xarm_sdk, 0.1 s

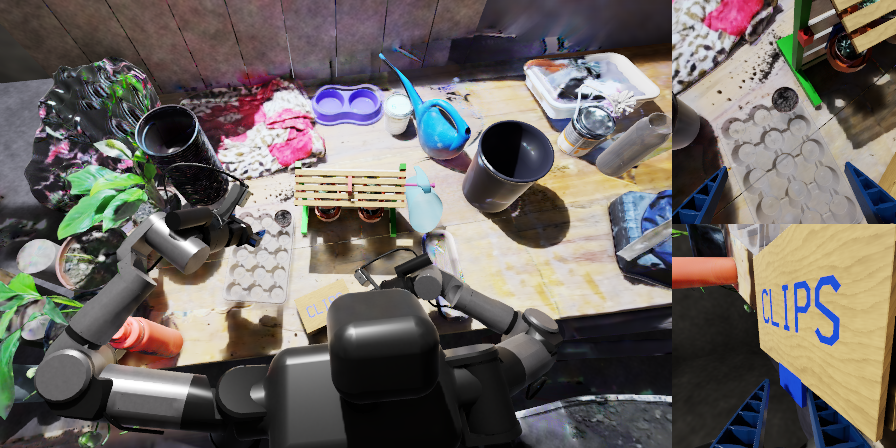R 177 26 65, -22 87 -44, 7 -44 -90, 30. L 420 237 249, 48 -32 -82, -55 -83 0, 90. Camera 19 30 1137, 39 -2 -92, -9 -100 -2
right.set_servo_cartesian([177.2, 25.5, 65.2, -116.2, 2.1, 13.0])
right.set_gripper_position(249)
left.set_servo_cartesian([420.2, 236.6, 248.7, -179.8, -35.0, -33.7])
left.set_gripper_position(759)

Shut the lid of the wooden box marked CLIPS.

right.set_servo_cartesian([180.5, 5.3, 61.5, -116.0, -0.2, 14.0])
right.set_gripper_position(256)
left.set_servo_cartesian([420.2, 236.7, 248.6, -179.7, -35.0, -33.7])
left.set_gripper_position(760)
